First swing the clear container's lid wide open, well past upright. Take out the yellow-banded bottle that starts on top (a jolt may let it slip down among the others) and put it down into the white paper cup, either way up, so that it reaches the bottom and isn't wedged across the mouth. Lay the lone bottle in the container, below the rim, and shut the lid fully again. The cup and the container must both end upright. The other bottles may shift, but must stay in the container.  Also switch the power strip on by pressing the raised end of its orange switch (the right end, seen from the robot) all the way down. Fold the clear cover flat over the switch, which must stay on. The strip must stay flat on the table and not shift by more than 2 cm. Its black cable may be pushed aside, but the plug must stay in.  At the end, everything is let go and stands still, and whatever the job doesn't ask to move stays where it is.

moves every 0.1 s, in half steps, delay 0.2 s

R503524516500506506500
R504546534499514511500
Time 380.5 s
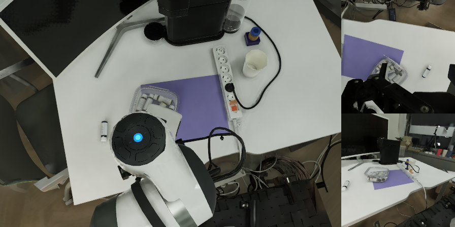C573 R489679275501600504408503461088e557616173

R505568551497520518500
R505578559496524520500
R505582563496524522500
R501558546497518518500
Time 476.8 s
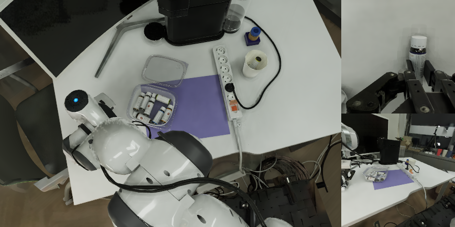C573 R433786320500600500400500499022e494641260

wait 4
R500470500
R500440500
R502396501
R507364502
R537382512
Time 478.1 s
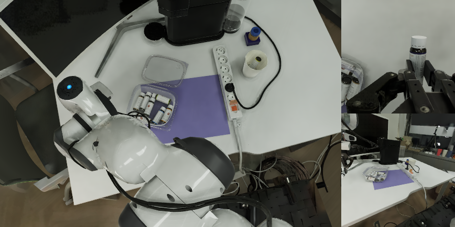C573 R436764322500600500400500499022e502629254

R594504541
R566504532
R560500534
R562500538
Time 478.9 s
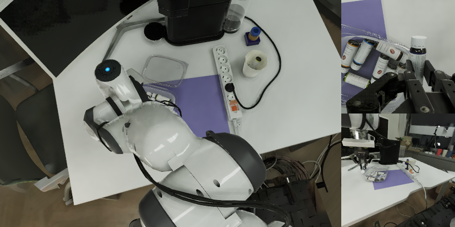C573 R461763332502600498400502499022e512624256

R575498546
R558498539
R558514539
R553526538505500503490
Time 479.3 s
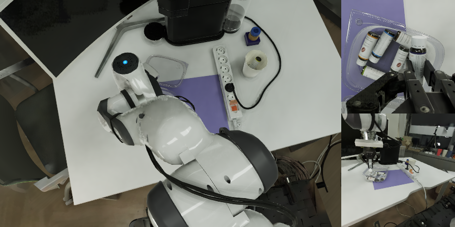C573 R472763337501600498400501499022e515623258

R541526532
R528542529
R512552526505500503490
R503558524505500503490
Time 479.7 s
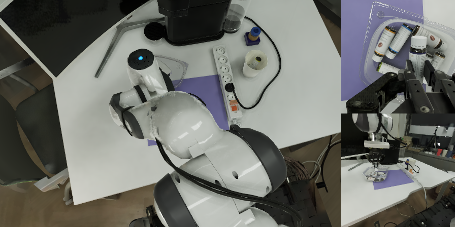C573 R481765339501600498400501499022e518623260

R499552523
R494546523507500502490
R493540525507500502490
R490536524505500503490
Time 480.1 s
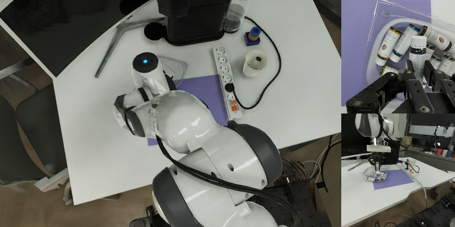C573 R483770339501600498400501499022e517626262

R490534524
R489534524
R489534526505500503490
R489534526505500503490
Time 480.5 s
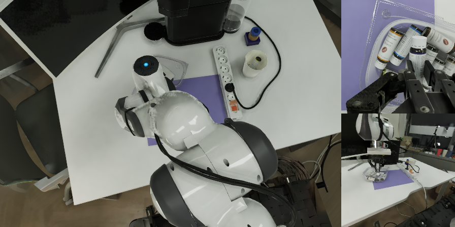C573 R483774339501600498400501499022e516627264

R488528529505500503490
R488522529505500503490
R486518529505500503490
R486516531506500505490
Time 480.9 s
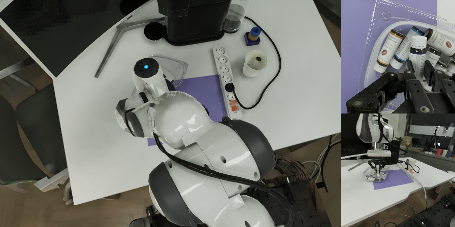C573 R483776339502600498400502498022e515628265

R486514531506500505490
R488516529505500503490
R490514524
R493512517
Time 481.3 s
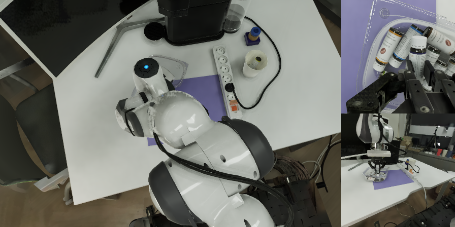C573 R483777340501600499400501498022e515629265

R495508510
R499502504
hold
R501494498
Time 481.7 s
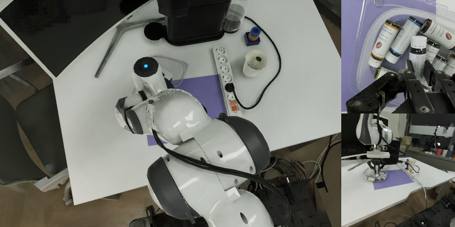C573 R481779342500600500400500498022e515631267

R501494498
R501496498
R503496497
R503496497
R503496497
R503496497
R503496497
R503496497
R503496497
R503496495
R503498495
R505498494
R505500494
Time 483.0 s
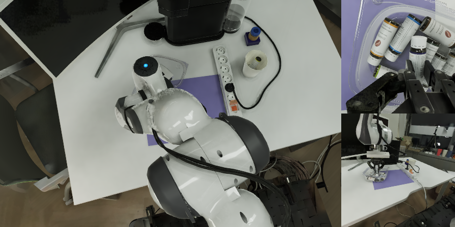C573 R481778343500600500400500499022e515631267

R503500495
R503500497
hold
hold
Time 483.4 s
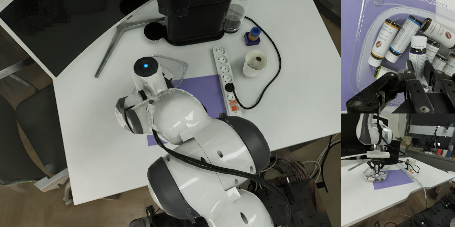C573 R481778343500600500400500498022e515631267

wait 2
R500500500500502500516
R500500500500502500516
R500500500500502500516
R500500500500502500510
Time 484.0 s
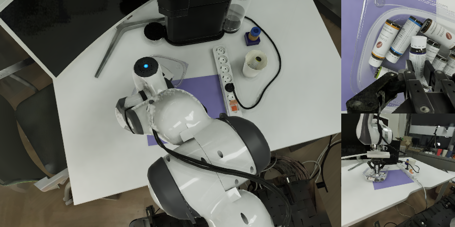C573 R482778342500600500400500498025e515631267

hold
hold
hold
hold
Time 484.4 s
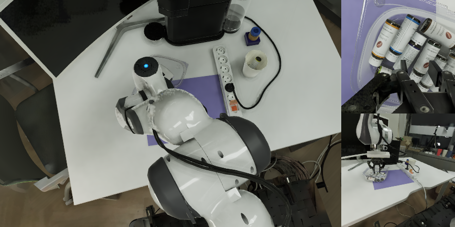C573 R482778342500600500400500498038e515631267

hold
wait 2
R500470500
R500438500
R518416511501504510462
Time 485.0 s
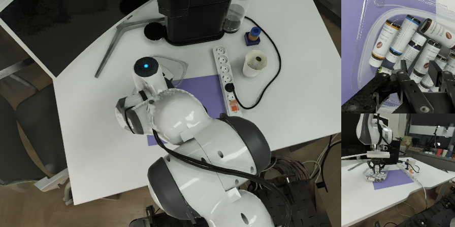C573 R482778342500600500400500499038e515630267

R538406522503508518462
R561436530502512529465
R575470534503514537474
R566496530502510535483
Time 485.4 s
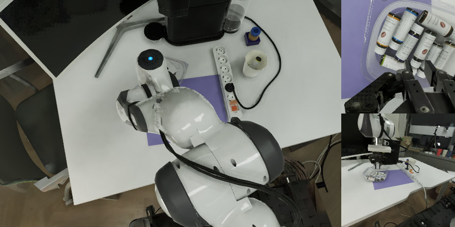C573 R484768346496600502400496503022e520626264

R562514538507512536492
R557520543509512537500
R544520543508512533500
R550524550508512535500
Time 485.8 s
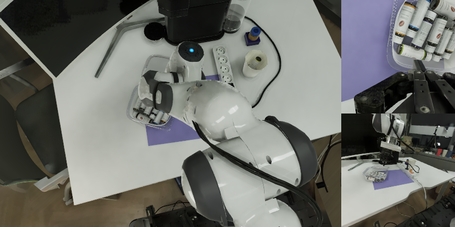C573 R496765350479598503403479510000e531623265

R555526557511514536500
R547524559510514534500
R551528566510516534500
R553532572509516537500
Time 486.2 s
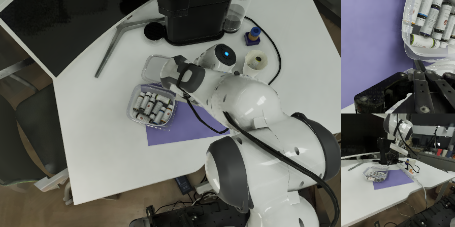C573 R506766354463593507409462517000e541624269

R541532565508512535500
R524548558507510529500
R507560550506506521500
R492564542507504517500
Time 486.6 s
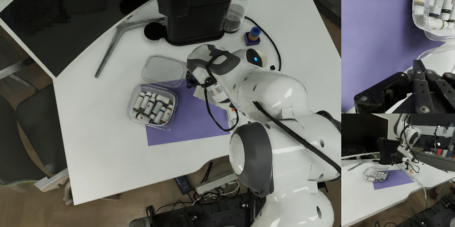C573 R516769360451586513417449522000e551629273

R484552536506502513500
R485546532505502509500
R488540531506504507500
R490538530506504505500
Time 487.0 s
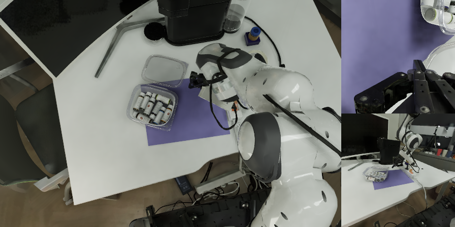C573 R517776362445583514421444523000e556635278

R494536529507504504500
R496536528507504502500
R495536526507504502500
R497536526505504503500
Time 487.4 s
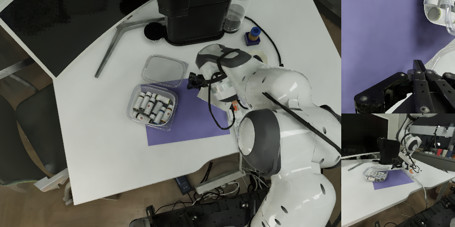C573 R516780363444582514421443523000e557638280

R497536526505504503500
R497530526507504502500
R499526525507504502500
R499520525506504500500
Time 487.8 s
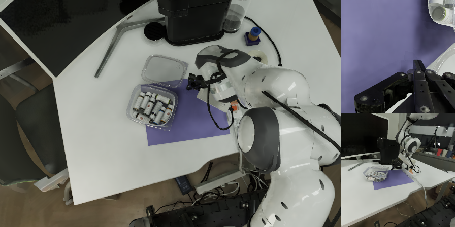C573 R516782363444582514422442523000e557640282

R499516525506504500500
R499516523506504500500
R499516523506504500500
R499516517
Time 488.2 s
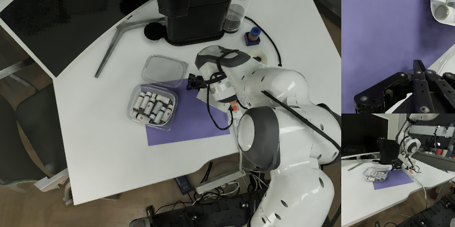C573 R516783364444582514422442523000e558641282

R500512513
R500508508
R499502504
hold
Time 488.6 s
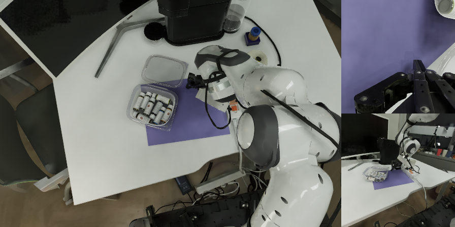C573 R515785366444581517422442523000e558643284

R499494498
R501496498
R501496496
R503496495
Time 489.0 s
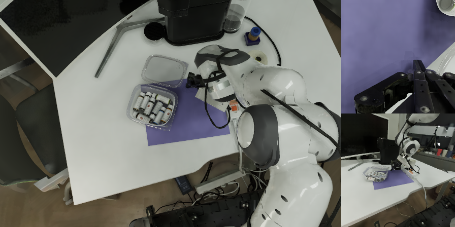C573 R515786367444581517422441523000e558643284

R501496496
R501496496
R501496496
R501496496
R501496496
R501496496
R501496496
R501498496
R500498494
R500500494
R501500496
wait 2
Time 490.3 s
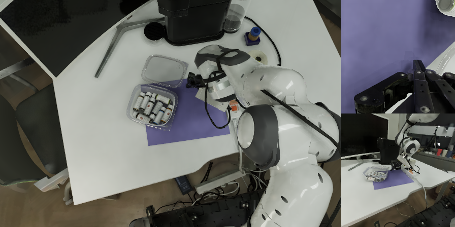C573 R515785367444581517422442523000e558643284

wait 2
R485498505500500506500
R470496511502500512500
R457496515503498518500
R449498519506498521500
R460490520510498533500
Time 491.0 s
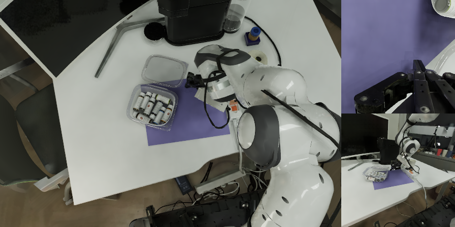C573 R513784367443580518423440523000e559643284

R473484521511500543500
R490468528511500545500
R501456537512502540500
R503442543511502530500
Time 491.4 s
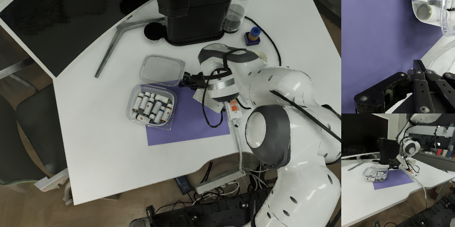C573 R508781366432571520432429520000e563644283

R499434544508500520500
R492418536504500513500
R489400524502498508500
R487390498
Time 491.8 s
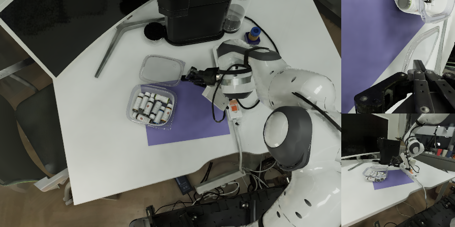C573 R510772370423559524443419517000e570643281

R485386471
R481410437
R480434412494500500500
R482460413494500500500
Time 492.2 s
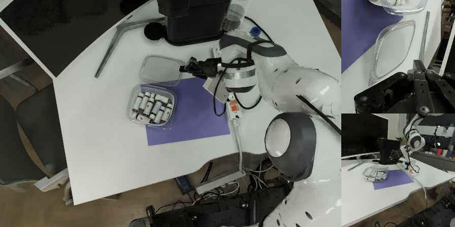C573 R507757372421557525445418514000e568636276

R484478407
R484488405
R488494424
R483502424497502497500
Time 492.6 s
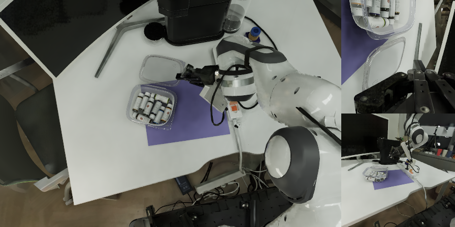C573 R504751360422558524445418516000e565626268

R479510425493506492500
R483508444495506491500
R481510458490510480500
R477512471485516471500
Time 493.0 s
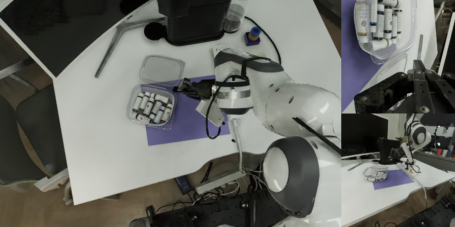C573 R501753348423559523444419519000e562622264

R468514478479522465500
R461512481476524461500
R460510485475526459500
R462508486475528459500
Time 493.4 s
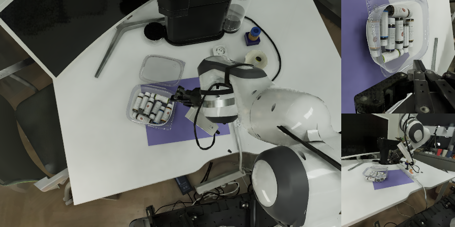C573 R499757342433571524436429529000e556619261

R465510490475526459500
R468512491475526459500
R472514492478526463500
R480510496483522472500
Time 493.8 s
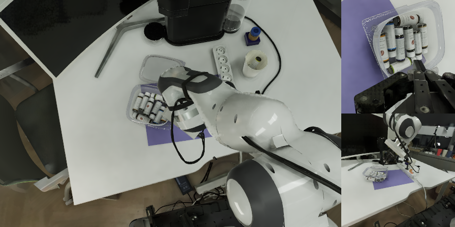C573 R493759338453586520427449546000e545617259

R477510494485522471500
R478516496482524468500
R475524495478526463500
R470534492476526463500
